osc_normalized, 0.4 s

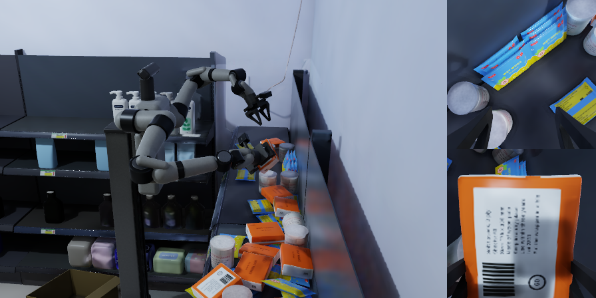R 489 -142 157, 49 78 -39, 70 -9 71, 82. L 478 141 235, 54 -32 -78, -62 -78 -11, 59. Camera 473 -1756 788, -9 94 -34, 100 9 0

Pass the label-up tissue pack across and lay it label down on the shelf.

[0.147, 0.318, 0.082, 0.234, -0.206, -0.036, 0.08, -0.037, -0.307, 0.146, -0.350, -0.006, -0.112, -0.32]
